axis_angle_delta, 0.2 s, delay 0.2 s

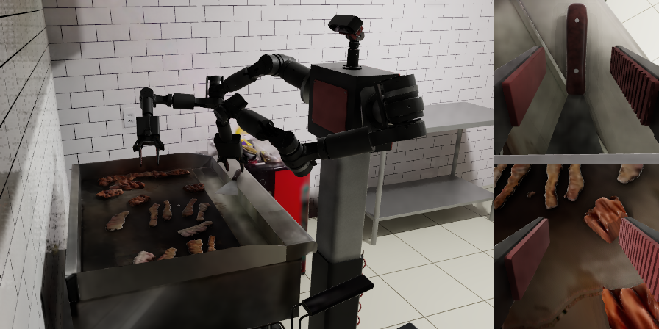R 609 -378 123, 14 76 -64, 98 -18 0, 58. L 285 -250 102, -32 -55 -77, -86 52 0, 54. Camera 845 1408 756, -32 -88 -34, -94 35 0

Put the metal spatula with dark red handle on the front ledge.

right position: 0.0 0.0 0.0; gripper: 6.0
left position: -0.6 -1.8 -2.9; rotation: -0.86 0.50 -0.07 13.8; gripper: 4.6
